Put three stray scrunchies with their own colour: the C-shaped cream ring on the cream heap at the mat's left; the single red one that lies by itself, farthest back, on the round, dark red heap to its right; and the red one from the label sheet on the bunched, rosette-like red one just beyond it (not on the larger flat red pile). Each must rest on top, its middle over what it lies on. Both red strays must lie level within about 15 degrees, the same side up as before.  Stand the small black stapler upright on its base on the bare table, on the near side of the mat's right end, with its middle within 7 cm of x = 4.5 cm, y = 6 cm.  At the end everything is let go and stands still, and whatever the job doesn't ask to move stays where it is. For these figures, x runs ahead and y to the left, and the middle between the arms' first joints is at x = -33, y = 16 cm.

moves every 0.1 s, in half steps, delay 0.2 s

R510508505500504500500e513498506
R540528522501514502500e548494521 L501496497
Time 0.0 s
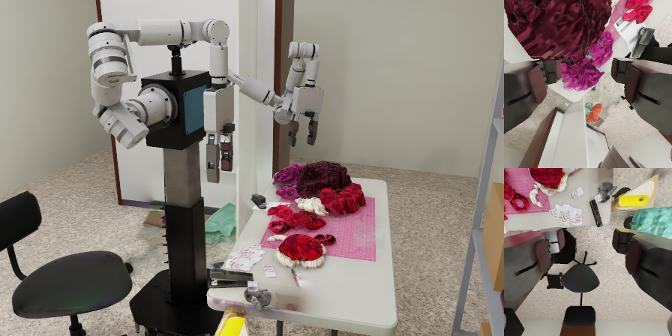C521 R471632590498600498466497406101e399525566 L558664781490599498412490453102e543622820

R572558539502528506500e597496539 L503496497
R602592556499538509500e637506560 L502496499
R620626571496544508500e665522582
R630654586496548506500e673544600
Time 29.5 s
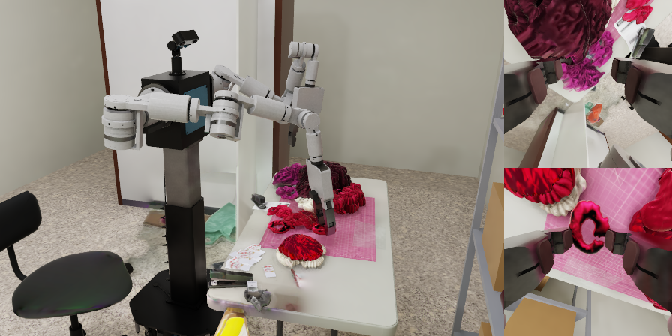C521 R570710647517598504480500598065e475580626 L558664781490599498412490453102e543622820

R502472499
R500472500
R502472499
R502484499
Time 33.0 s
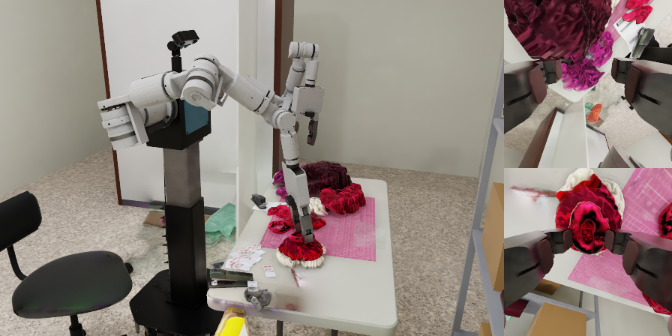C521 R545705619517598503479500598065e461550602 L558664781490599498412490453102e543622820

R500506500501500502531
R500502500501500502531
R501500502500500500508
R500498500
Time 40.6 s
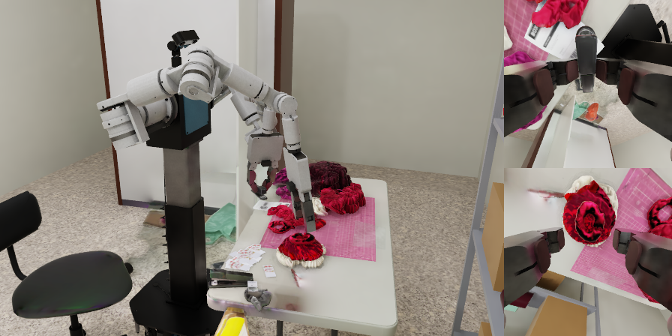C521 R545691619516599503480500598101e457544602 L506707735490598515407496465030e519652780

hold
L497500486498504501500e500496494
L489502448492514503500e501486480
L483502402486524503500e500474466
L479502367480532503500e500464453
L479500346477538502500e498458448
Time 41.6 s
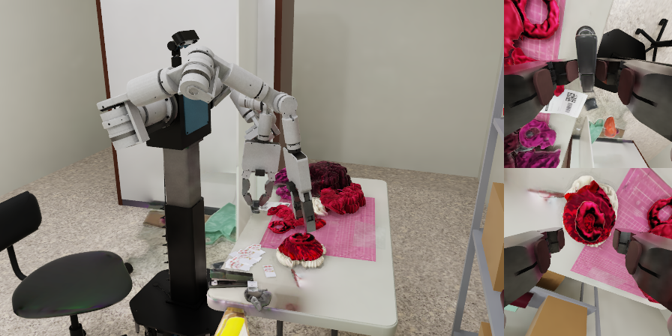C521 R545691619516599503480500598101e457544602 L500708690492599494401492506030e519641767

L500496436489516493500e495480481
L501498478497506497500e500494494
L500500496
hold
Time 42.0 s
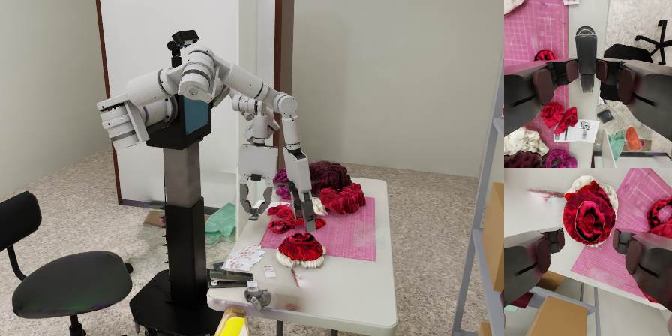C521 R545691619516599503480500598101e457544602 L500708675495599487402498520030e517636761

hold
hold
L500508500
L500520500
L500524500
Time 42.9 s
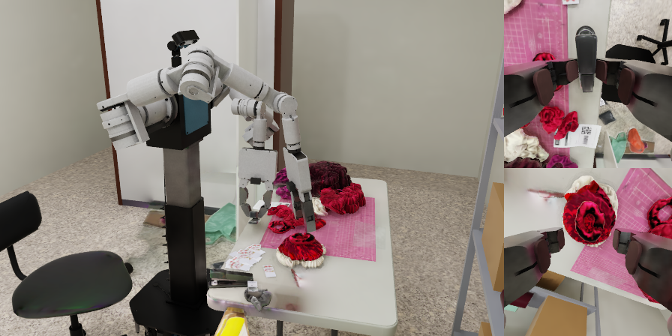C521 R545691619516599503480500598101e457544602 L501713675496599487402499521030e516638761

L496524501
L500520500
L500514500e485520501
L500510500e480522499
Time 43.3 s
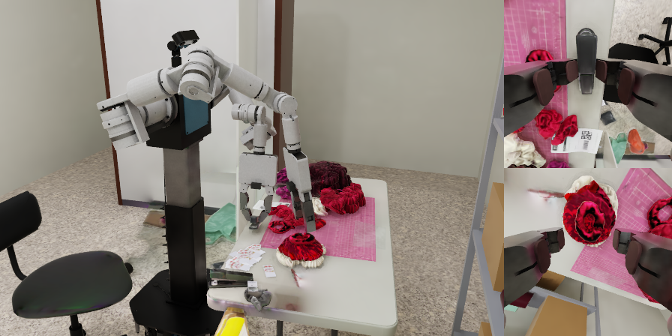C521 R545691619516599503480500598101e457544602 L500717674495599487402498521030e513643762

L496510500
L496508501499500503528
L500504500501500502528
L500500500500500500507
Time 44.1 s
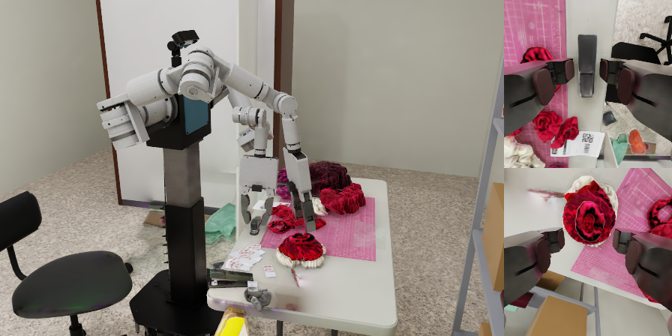C521 R545691619516599503480500598101e457544602 L501719675495599487402498521056e511646762

L499472498
L499474498500500500516
L500474500500500500516
L500472500500500500519
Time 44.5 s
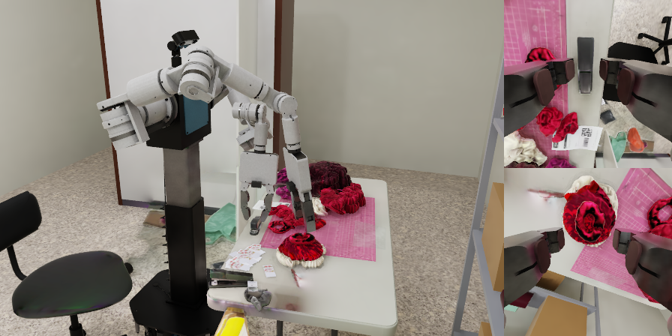C521 R545691619516599503480500598101e457544602 L500714675495599488402498521067e511644760

L500474500500500500514
L501474497500498500519
L499474498500498500515e516474498
L502484499e513482500
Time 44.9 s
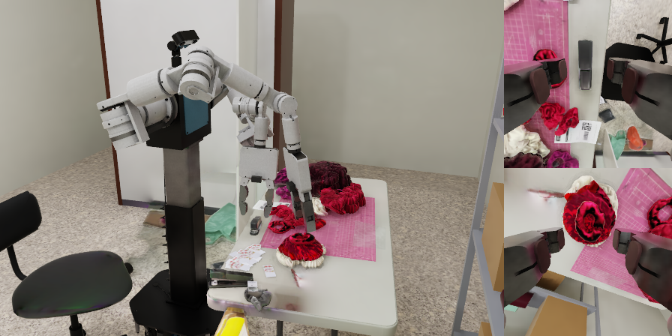C521 R545691619516599503480500598101e457544602 L500708675495599488402497521096e511641758

L504496500
hold
hold
L509504512501504497500e504500505
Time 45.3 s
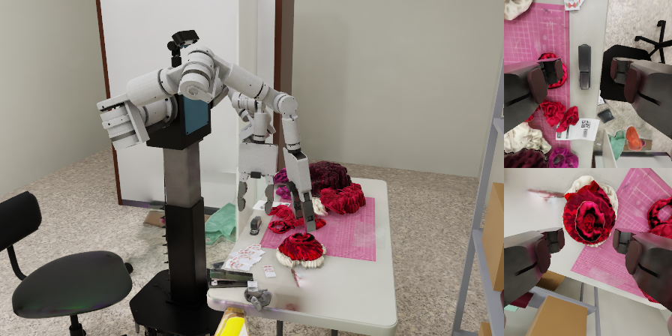C521 R545691619516599503480500598101e457544602 L500704674495599487402498521101e514639759

L534514545506516493500e517504522
L562524586513530489500e530508540
L583530621519538487500e540510556
L590530639520542486500e546510566
L590524646523544487500e545508571
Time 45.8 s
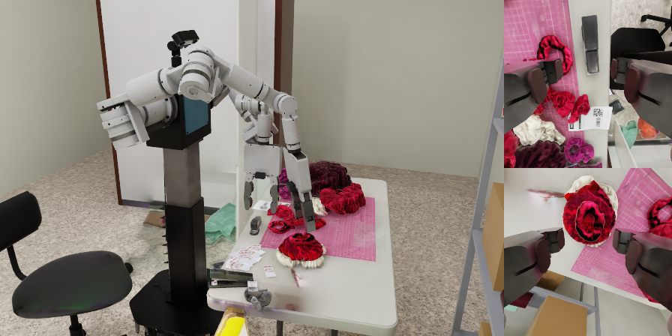C521 R545691619516599503480500598101e457544602 L511709691500600496409502541101e518640766

L578516637523540492500e539502565
L560508610519530495500e530500553
L538504569511518496500e516500532
L515500524504506499500e507500512
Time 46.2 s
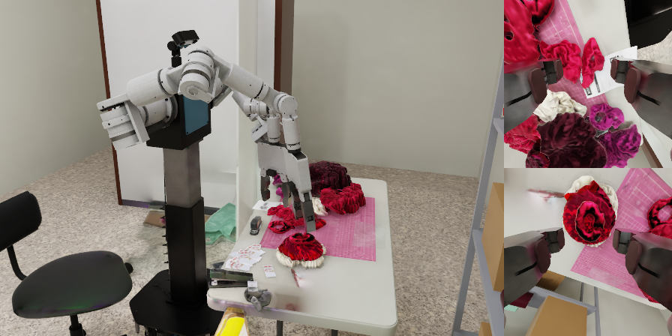C521 R545691619516599503480500598101e457544602 L528713720508599511425498566101e526641778

L501500504
hold
hold
hold
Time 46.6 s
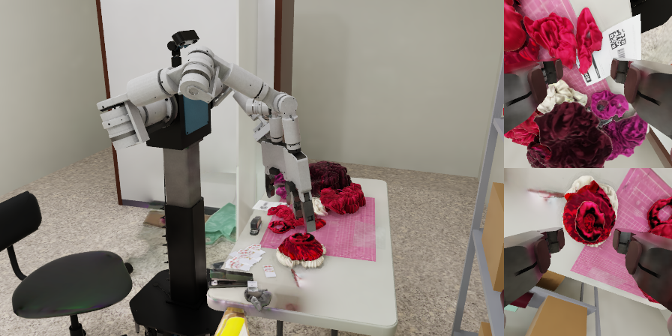C521 R545691619516599503480500598101e457544602 L530713724509599513427498568101e527642781

L507504508503502497488
L515508512505504492488
L517510513507504491487e475528486
L516510513508504493487e466536483
L508512510506504493487
L513510512506506493489
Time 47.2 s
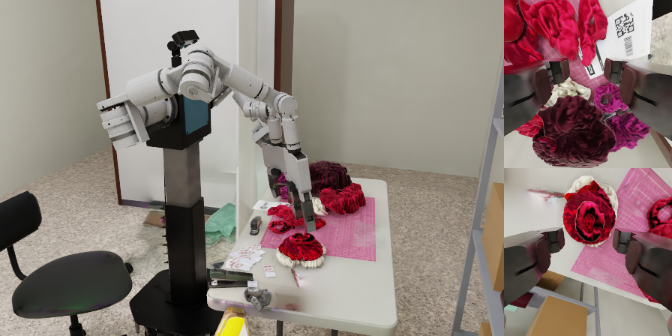C521 R545691619516599503480500598101e457544602 L534715726517597517429500571069e525644779

L516508513506506493487e476526492
L516508513505504492488e468534488
L501516504
L498520501
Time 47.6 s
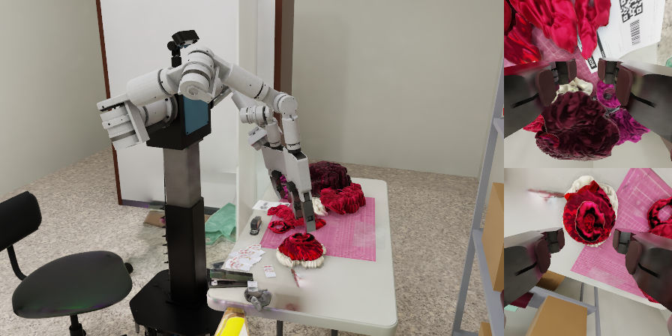C521 R545691619516599503480500598101e457544602 L537716729522595520432500573050e521648778

L498518501e475526496
L499518503e468532495
L494518500
L497516499
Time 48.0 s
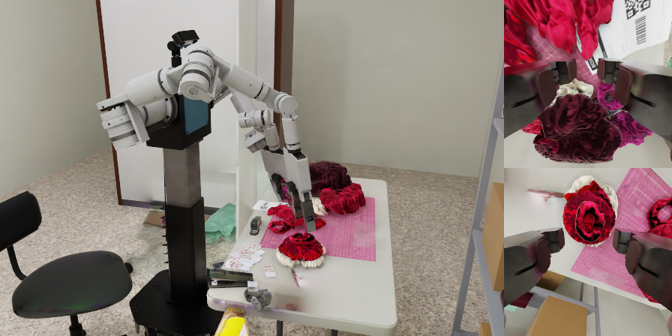C521 R545691619516599503480500598101e457544602 L538720729523595521432500574050e517653778

L493510505495490504500
L486504514493480509500e472530506
L481504513491478510500e469534507
L476506511489478510500
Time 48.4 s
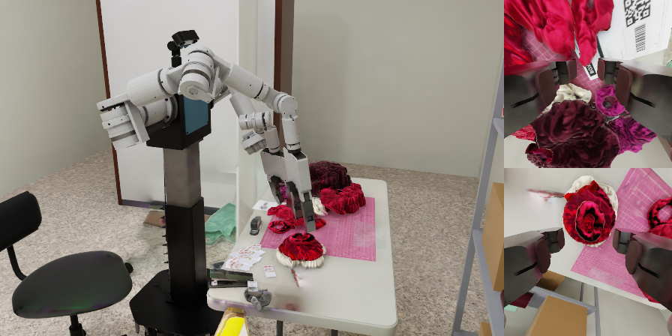C521 R545691619516599503480500598101e457544602 L536722731518597519425500567050e514657779

L487502505492488507500
L492502496492496507500
L490502491488500509500
L491502493490500508500
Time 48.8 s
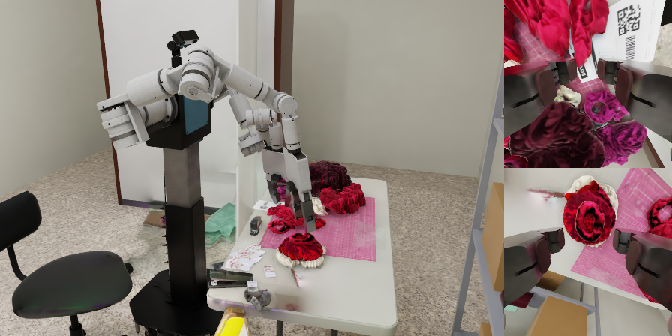C521 R545691619516599503480500598101e457544602 L533722731511598514421500561050e511660781

L491502493492500507500
L492502490491500505500
L493502492493500505500
L494502496
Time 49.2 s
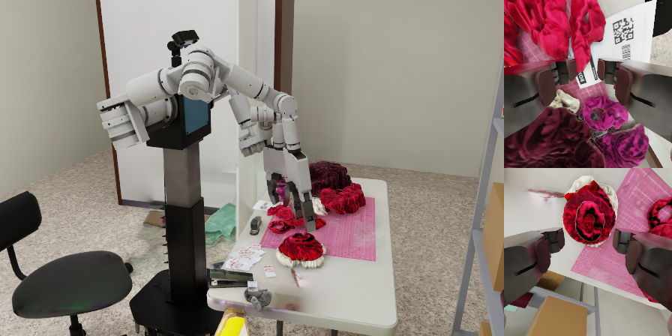C521 R545691619516599503480500598101e457544602 L531723729506600507421500561050e511662783

L494502496497500503500
L493500494495500504500
L493500494495500504500
L496502495
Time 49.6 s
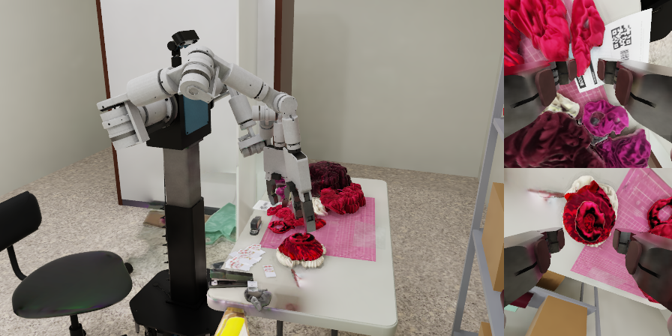C521 R545691619516599503480500598101e457544602 L529723727502600503421500561050e510663785

L496502495496500501500
L497500497
L497500499
L497500497
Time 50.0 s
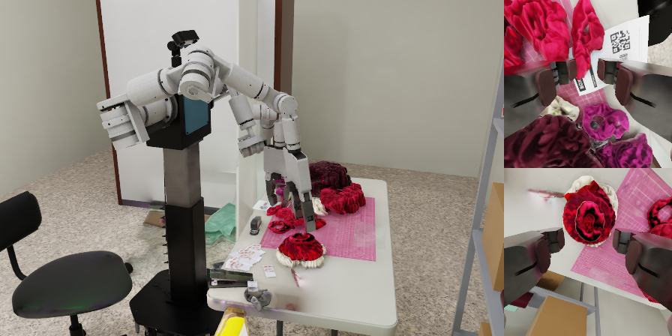C521 R545691619516599503480500598101e457544602 L528723726501600501421500561050e510664785

L494500496
L495500498
L497500497499500503500e507496506
L496502495e508496505
L496502495
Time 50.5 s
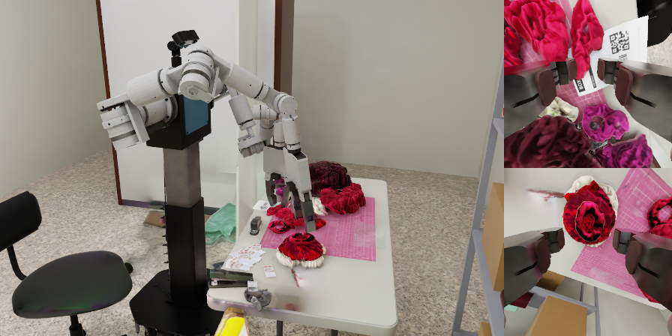C521 R545691619516599503480500598101e457544602 L527724726500600501421499562050e510664786

L497500497
hold
L500496500
L500494500
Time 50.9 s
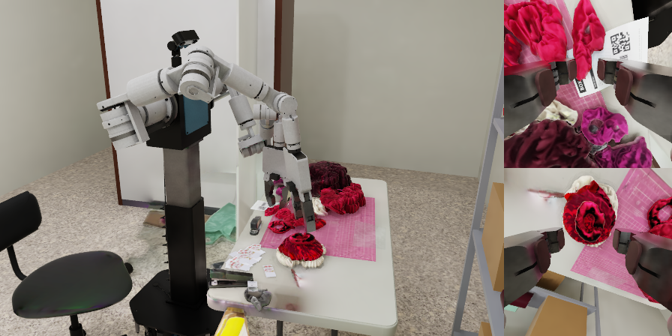C521 R545691619516599503480500598101e457544602 L527723725500600501421499561050e510664786

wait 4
L498502494
L496504489
L495504487498500501494
L494506485498500501494
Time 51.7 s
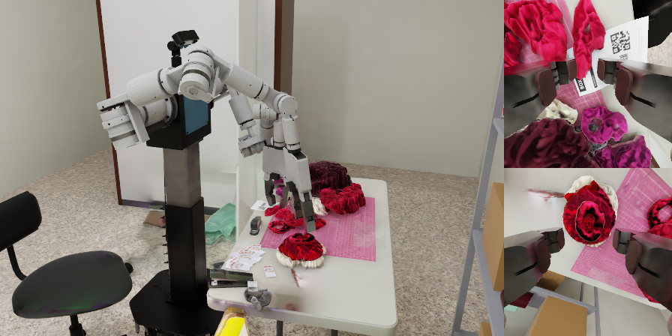C521 R545691619516599503480500598101e457544602 L526723724500600500421500561046e510663785

L495506493
L497506499
L500506500500500500495
L500506500500500500495
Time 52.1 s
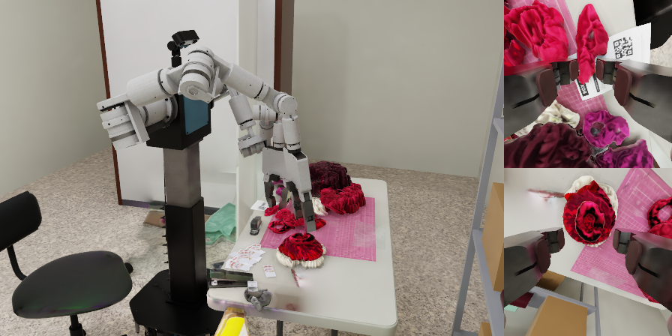C521 R545691619516599503480500598101e457544602 L526724723500600500421500561043e510663785

L502506499
L502506499
L500504500500500500495
L500504500500500500495
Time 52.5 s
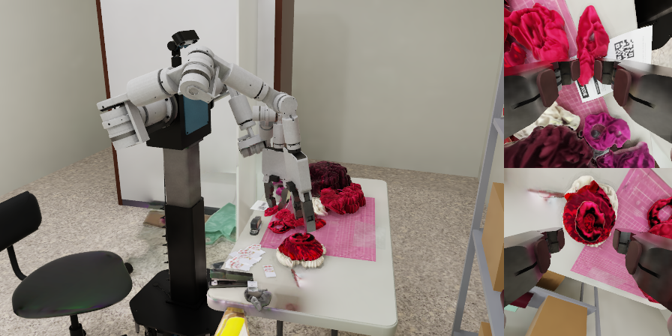C521 R545691619516599503480500598101e457544602 L526725722500600499421501561037e510664785

L500504500500500500492
L499502498500500500490
hold
Le507494502
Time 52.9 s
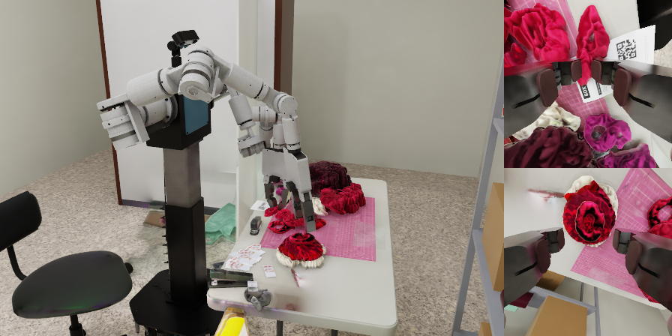C521 R545691619516599503480500598101e457544602 L526725721500600499421501561022e510664785

L500496500e509494501
L503492501
L500482500
L500476500
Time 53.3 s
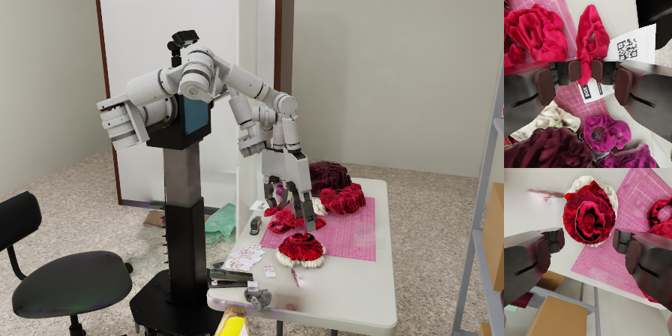C521 R545691619516599503480500598101e457544602 L526725722500600500421500561022e511663785

L501474497
L499474498
L499474498
L499474498
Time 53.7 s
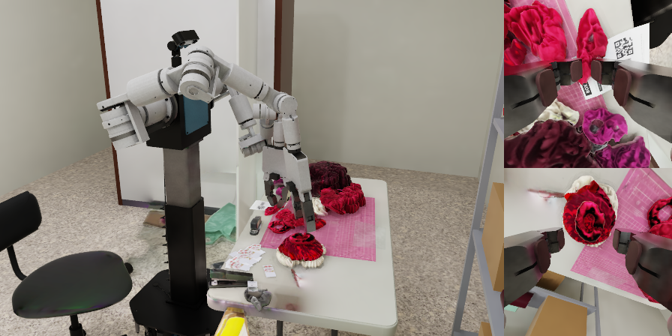C521 R545691619516599503480500598101e457544602 L526720723500600501421499561021e511662783

L501486497
L500500500
L500500500
hold
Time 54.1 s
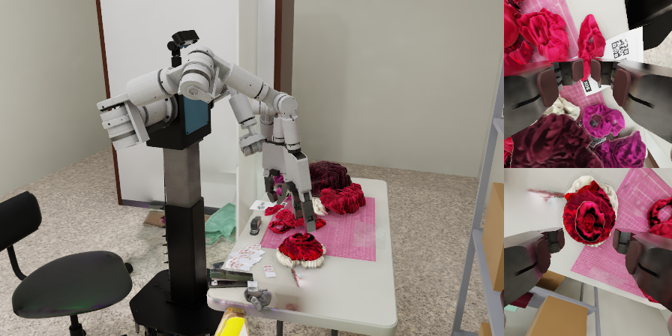C521 R545691619516599503480500598101e457544602 L526718723500600500421500561021e512660782

hold
L502504499500506500525
L504508499500512500525
L503514501502508499506
L501520502
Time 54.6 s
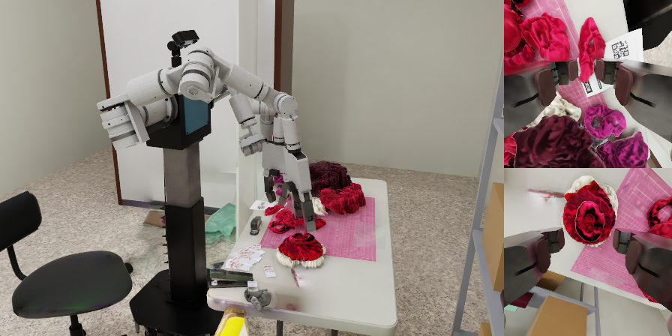C521 R545691619516599503480500598101e457544602 L526718722499600499424500564047e512660782

L500520500
L500518500
L498518501
L498512501e504502511
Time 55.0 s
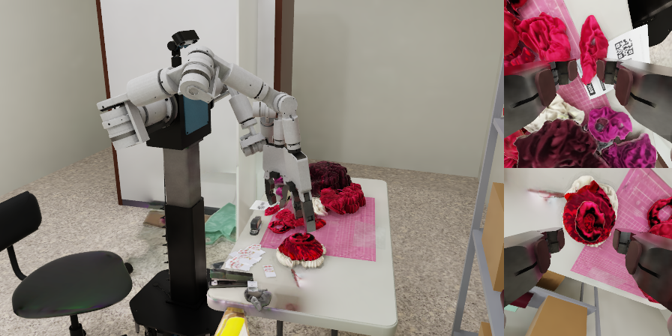C521 R545691619516599503480500598101e457544602 L526721721500600500424500565046e512661784

L500506500e505500509
L503506501
L500506500500500500495
L498506501500500500495
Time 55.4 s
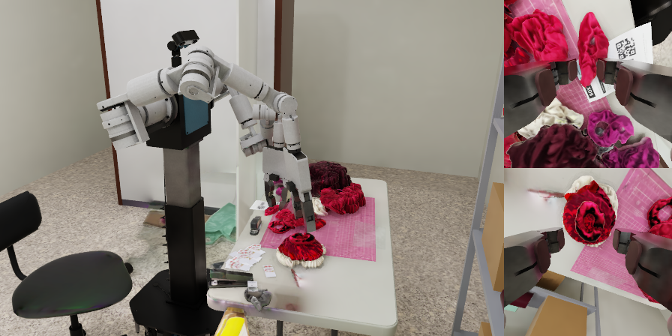C521 R545691619516599503480500598101e457544602 L526723721500600500424500566046e512662785

L498506501
L498506501
L498506501500500500494
L498506501500500500495
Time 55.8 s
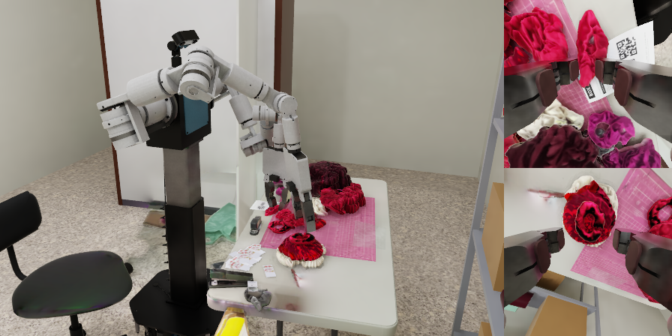C521 R545691619516599503480500598101e457544602 L526724721500600500424500565041e512662786

L499504503
L499504503
L498504501500500500488
L498502501500500500488
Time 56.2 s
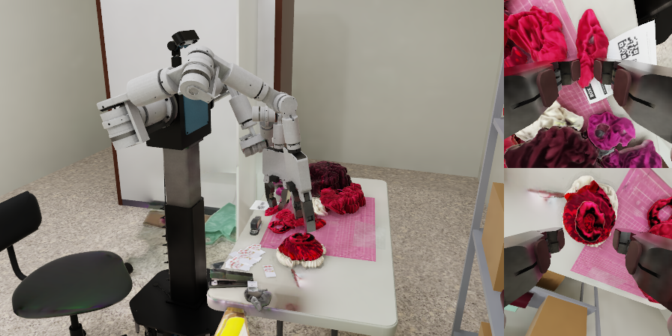C521 R545691619516599503480500598101e457544602 L526725722501600499424501565028e512662786

hold
hold
L500496500
L500492500
